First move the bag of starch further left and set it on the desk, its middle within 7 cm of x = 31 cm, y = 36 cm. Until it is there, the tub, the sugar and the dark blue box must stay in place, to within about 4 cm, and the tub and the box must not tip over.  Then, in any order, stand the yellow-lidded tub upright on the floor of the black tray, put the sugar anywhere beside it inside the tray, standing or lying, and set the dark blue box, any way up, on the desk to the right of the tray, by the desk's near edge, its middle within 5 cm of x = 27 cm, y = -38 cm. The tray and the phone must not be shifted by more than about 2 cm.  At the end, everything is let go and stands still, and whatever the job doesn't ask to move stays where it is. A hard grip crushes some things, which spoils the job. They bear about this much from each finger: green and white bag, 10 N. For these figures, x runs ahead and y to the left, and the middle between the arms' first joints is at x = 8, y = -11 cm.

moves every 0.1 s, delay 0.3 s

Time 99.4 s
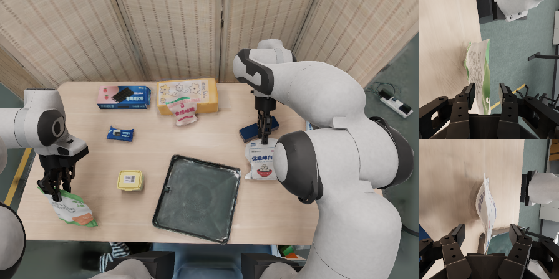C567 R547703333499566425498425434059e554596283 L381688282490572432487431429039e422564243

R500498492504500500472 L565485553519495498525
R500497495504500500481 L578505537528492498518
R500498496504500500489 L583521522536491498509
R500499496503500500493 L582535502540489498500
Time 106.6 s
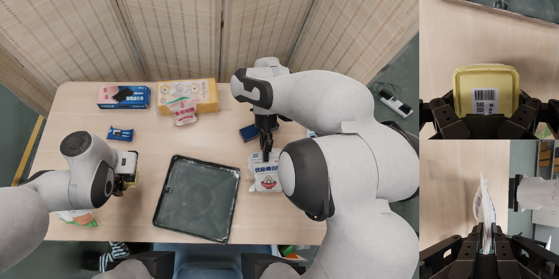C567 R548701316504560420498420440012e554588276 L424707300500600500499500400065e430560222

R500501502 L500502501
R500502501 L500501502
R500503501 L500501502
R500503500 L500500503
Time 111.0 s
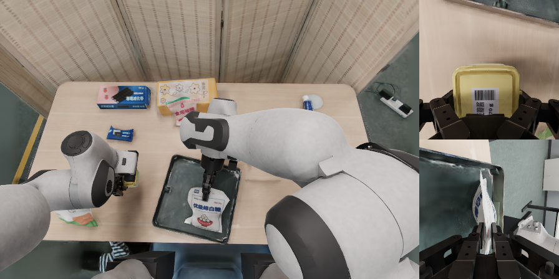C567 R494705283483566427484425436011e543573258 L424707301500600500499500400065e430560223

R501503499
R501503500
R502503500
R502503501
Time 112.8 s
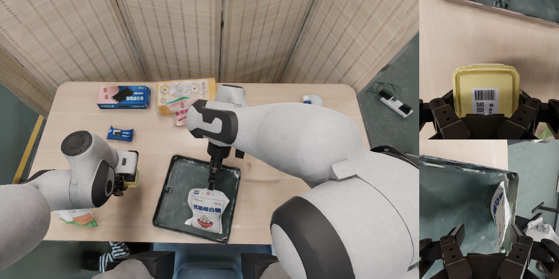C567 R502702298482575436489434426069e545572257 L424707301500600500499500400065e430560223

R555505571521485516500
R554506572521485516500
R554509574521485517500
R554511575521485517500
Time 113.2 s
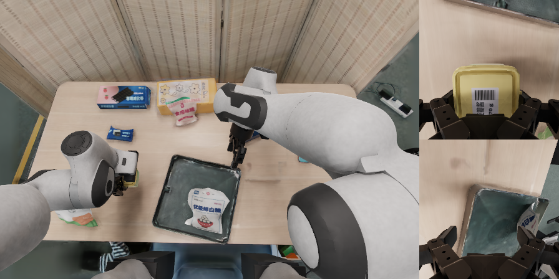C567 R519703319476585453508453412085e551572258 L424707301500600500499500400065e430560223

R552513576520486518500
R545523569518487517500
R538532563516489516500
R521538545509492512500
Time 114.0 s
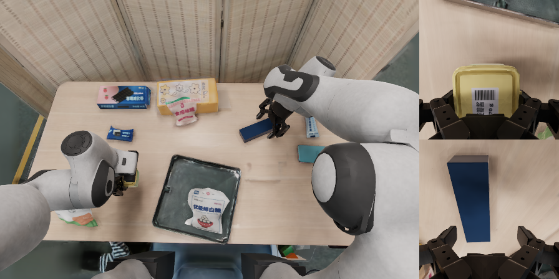C567 R550713353462591483537498407085e564581269 L424707301500600500499500400065e430560223

R494495512500500505500
R496494511499500504500
R496495509499500504500
R497497507498500504500
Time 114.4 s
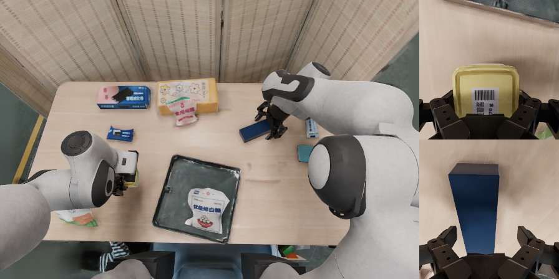C567 R550720354462591483539500408085e565586274 L424707301500600500499500400065e430560223

R497499503498500504500
R499500501498500503500
hold
hold
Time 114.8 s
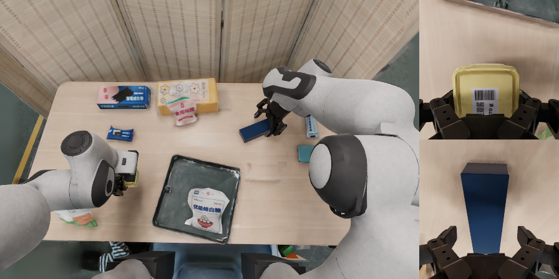C567 R549718357460590484539501408085e566586274 L424707301500600500499500400065e430560223

hold
R499499499
hold
hold
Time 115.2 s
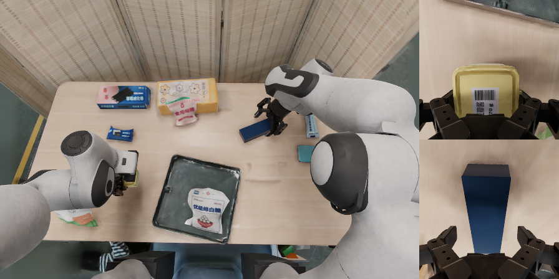C567 R549719357458589483539501408085e567588275 L424707301500600500499500400065e430560223

hold
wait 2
R499508498500500499460 L511500501500501500490
R497516497500500499460 L522500503500503500490
R497516498500500499460 L544500505500505500490
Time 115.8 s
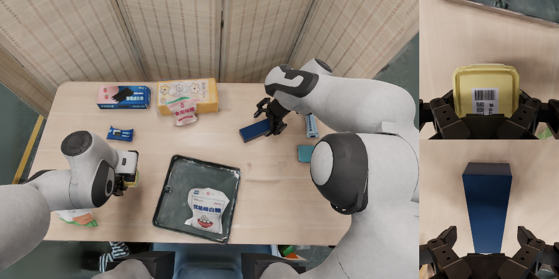C567 R549719357457589483539501408085e567588275 L424707301500600500499500400065e430560223

R497514498500500499464 L561500507500507500490
R498510501501500499473 L577500510500508501490
R499506503502500499482 L585500512500509501490
R499505503502500499491 L589501514499509501490
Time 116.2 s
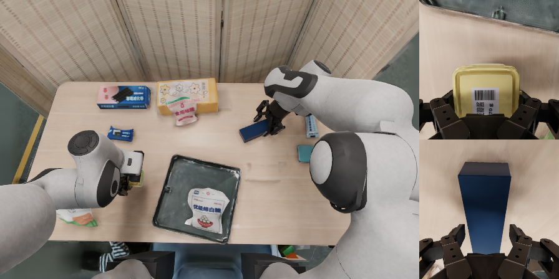C567 R548721356457588481539500408059e567588276 L431707301500600500494500400065e431560223

R499505502502500499494 L590503515499508501490
R499501502502500499494 L575518514498506501490
R499497502502500499494 L561532512497504501490
R499489502 L536541510497501501490
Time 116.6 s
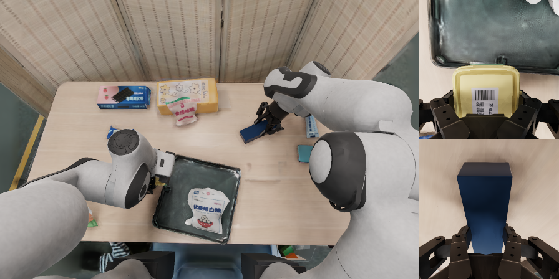C567 R548721356457588481539500408042e567589276 L452706302500600502484502401065e434560223

R499482502 L518545509497499501490
R500478501 L507541508497498501490
R500474500 L504535508
R501477498 L502524509
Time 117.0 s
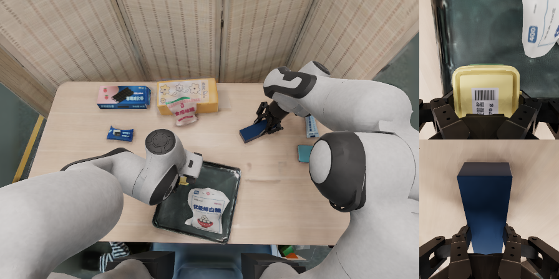C567 R548721357457589482540500408042e567589276 L472711304500600502476502403065e439562234

R500481496 L502515509
R500486494 L502509508
R500488492 L502506507
R500489492 L502505507
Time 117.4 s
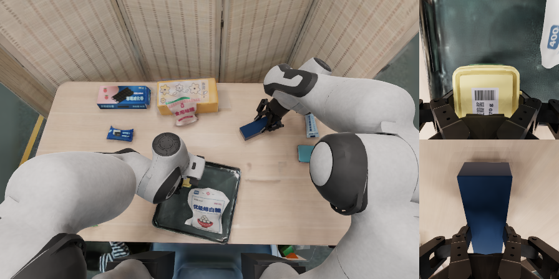C567 R548718358458589484540502408042e566587275 L473719304500600499476499403065e442565244

R500489492 L501505506
R500489492 L501505506
R500491493 L500504504
R501494495 L500503503
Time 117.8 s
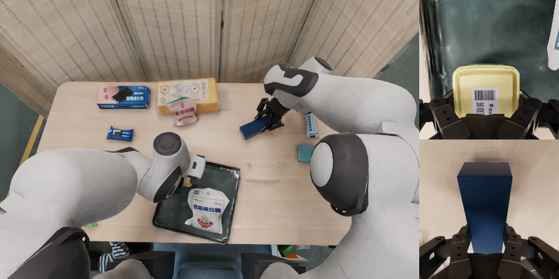C567 R548717358458589484540502408042e566587274 L473719304500600500476500403065e442566245

R502498497
R502501499
R502503500
R502503501
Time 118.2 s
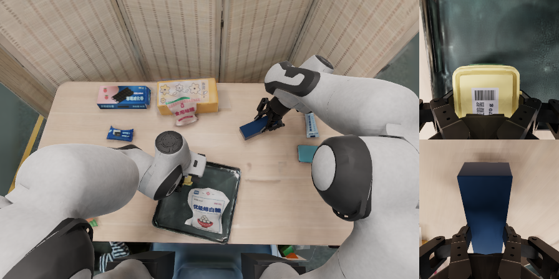C567 R547714357457589483540501408042e566585273 L473721306499600500478499403065e442566247

R501502502
R500502502 L500499498
R500502502
R500502502
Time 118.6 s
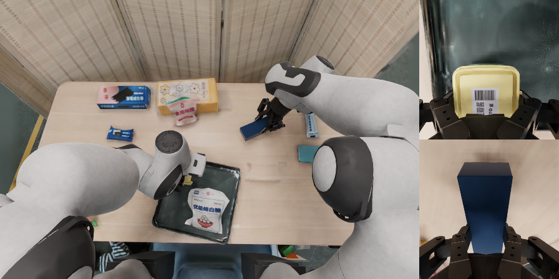C567 R548714356458589483539501408042e566585273 L474721306499600499478499403065e442566248

R500502502
R500502502
R500502502
R500502502
R500502502
R503501492 L499498499501500500519
R505501482500498499490 L499497499501500500519
R510500461500496499490 L499493499501500500519
R515498443501494500490 L499489499500500500510
R519494425502492500490 L499473498
R522490414503491500490 L497458497
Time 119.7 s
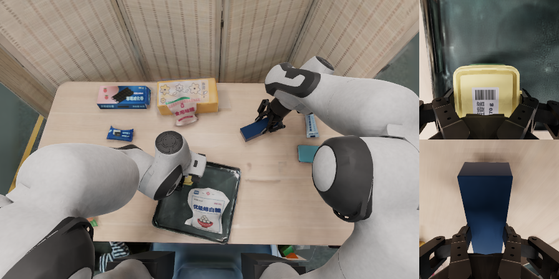C567 R548715354458589481540500408042e566584272 L474721306500600500477500403078e442566247

R521488407503491499490 L481442494
R519487405504491499490 L464430492
R517488404504491499490 L449429489
R515489404504491499490 L440432486
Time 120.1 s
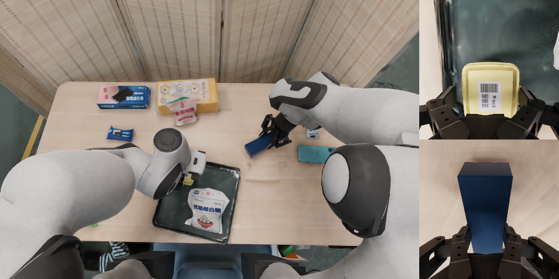C567 R552717337459588476547498412042e566579265 L474714307500600502479501402085e441564240

R514490404504491498490 L448446485
R513491404504491498490 L460459484498502498500
R513492405505490498490 L479477486497502497500
R513492405505490498490 L493489487497503497500
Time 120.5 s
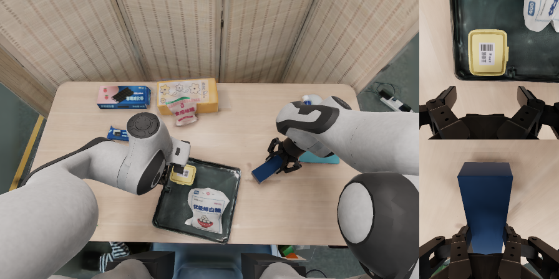C567 R556715314460588473553498415042e565571254 L462697308498600502479501402085e436560222

R512495412505491498490 L501498490496503497500
R511498420505492499490 L503501491496503497500
R509505443505494499490 L504501492496502497500
R507513464505496499490 L504501493496502497500
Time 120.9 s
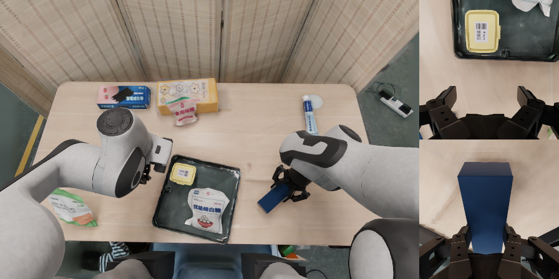C567 R559715285463587469562498421042e562564238 L451687306497600504479503402085e432560207

R505517482504498499490 L504500495496502498500
R504518491504499499490 L503499497498501498500
R503515495 L504499499
R501511497 L503498501
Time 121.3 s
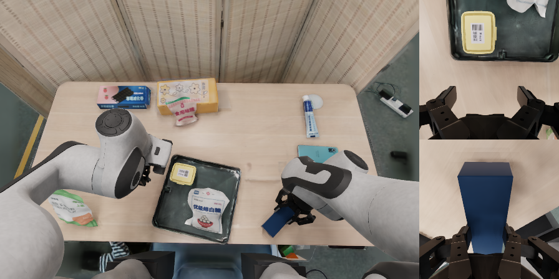C567 R561717269465588468566499425042e560561229 L451687305498600502478501402085e432560207

R500507497 L502498501
R500505498 L501498502
R500504498
R500504498
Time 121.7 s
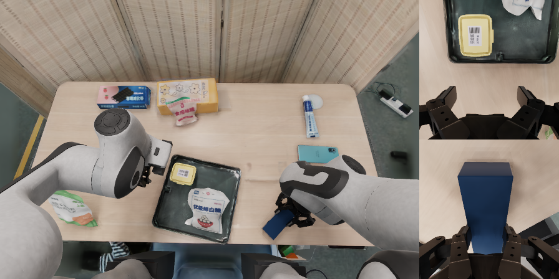C567 R561720268466589469567499425042e561562232 L452687304500600500477500403085e432560207

R500503498
R500502497
R500501498
hold
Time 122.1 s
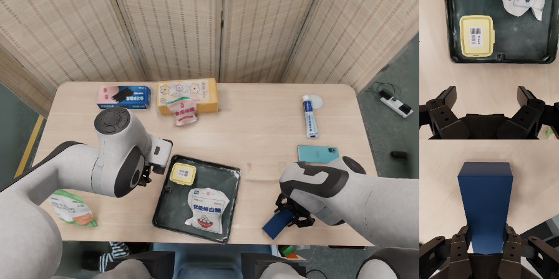C567 R561720268466589470566500425042e561562232 L452687304500600500477500403085e432560207

hold
hold
R500500499500500500540
R500499499500500500540
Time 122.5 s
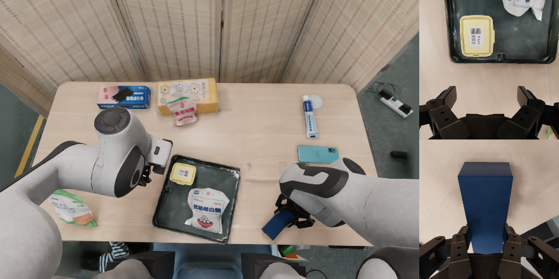C567 R561721267466589471567501425042e561562232 L452687304500600500477500403085e432560207

R500495499500500500540
R500492500500500500533
R501477501500500500524
R501462501500500500515
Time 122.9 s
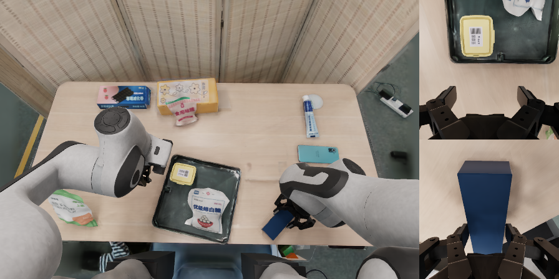C567 R561721267466589471566501425057e561562232 L452687304500600500477500403085e432560207

R505441508499500500507
R510424515
R515419524
R520419529500501497500
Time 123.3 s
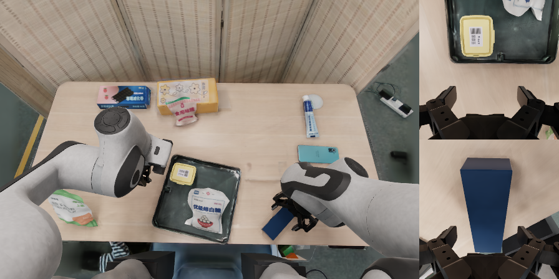C567 R561717267465589470567502426085e560561228 L452687304500600500477500403085e432560207

R519434525500501497500
R517448519498501497500
R511468508497501498500
R508481501496501498500
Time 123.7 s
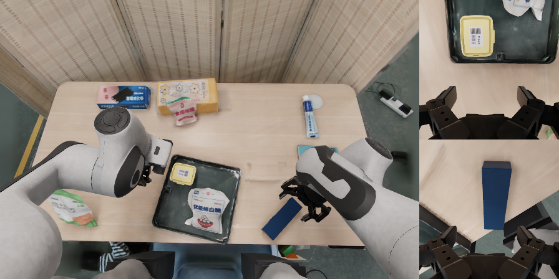C567 R564698275464589472567504426085e554560212 L452687304500600500477500403085e432560207

R505489496495501498500
R505492494495501498500
R505492495495500498500
R505492495496500498500
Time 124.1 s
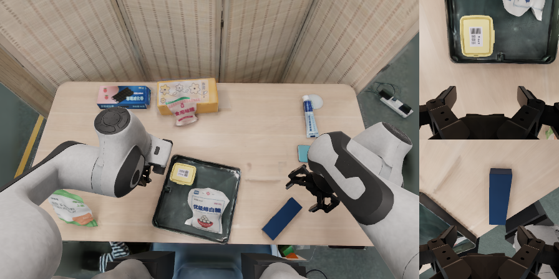C567 R566689280464590474567505426085e553560207 L452687304500600500477500403085e432560207

R504493497497500498500
R503495499
R501497499
hold
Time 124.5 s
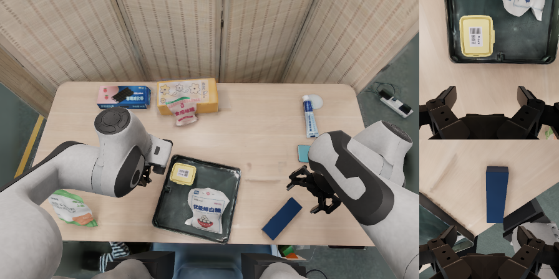C567 R567688279465589471567502426085e553560207 L452687304500600500478500403085e432560207

hold
hold
hold
hold
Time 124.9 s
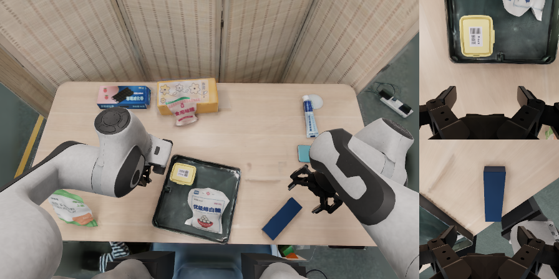C567 R568687279466589470567501425085e553560207 L452687304500600500478500403085e432560207

hold
hold
hold
hold
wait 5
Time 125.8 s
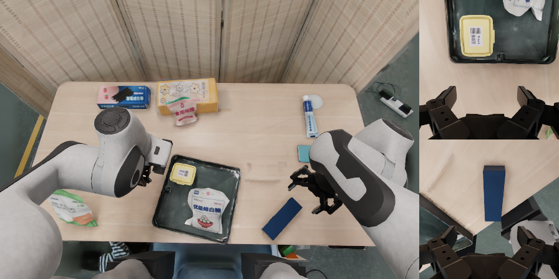C567 R568687278466589470567501425085e552560207 L452687304500600500478500403085e432560207

done
